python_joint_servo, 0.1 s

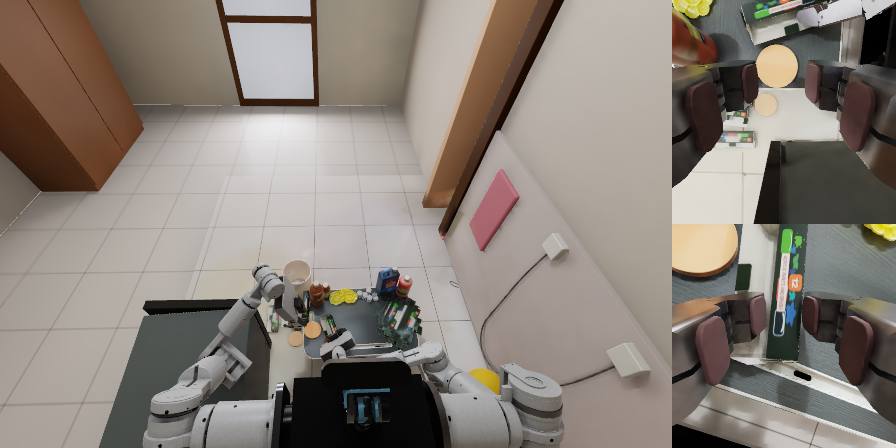R joints 135 -105 -23 69 17 -79 -98, 463 21 41, 54 0 -84, 36 -90 24, 46. L joints -118 -86 130 -102 -35 107 35, 491 180 197, 1 -28 -96, -100 -3 -1, 57. Camera -86 66 1549, 65 -3 -76, -3 -100 2
right.servo_j([2.359, -1.837, -0.393, 1.212, 0.304, -1.379, -1.718])
right.gripper.move(0.046)
left.servo_j([-2.059, -1.504, 2.275, -1.780, -0.603, 1.869, 0.604])
left.gripper.move(0.057)

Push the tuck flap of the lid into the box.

right.servo_j([2.356, -1.840, -0.398, 1.205, 0.301, -1.378, -1.715])
right.gripper.move(0.045)
left.servo_j([-2.056, -1.505, 2.274, -1.778, -0.606, 1.868, 0.604])
